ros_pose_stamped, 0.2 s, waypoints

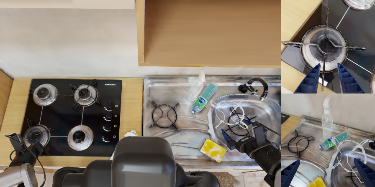R 246 -410 274, 75 33 -57, 40 -92 0, 102. L 197 512 77, 56 20 -80, 52 -84 15, 33. Camera 23 -27 1203, 37 1 -93, 1 -100 -1
right_pose: {position: {x: 0.2459, y: -0.4102, z: 0.2738}, orientation: {x: -0.868, y: -0.178, z: -0.453, w: 0.095}}
right_gripper: {position: 0.1022}
left_pose: {position: {x: 0.1966, y: 0.5122, z: 0.0765}, orientation: {x: -0.907, y: -0.280, z: -0.316, w: 0.013}}
left_gripper: {position: 0.0330}

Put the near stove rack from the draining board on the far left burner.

left_pose: {position: {x: 0.1959, y: 0.5104, z: 0.0998}, orientation: {x: -0.895, y: -0.310, z: -0.320, w: 0.029}}
left_gripper: {position: 0.0341}
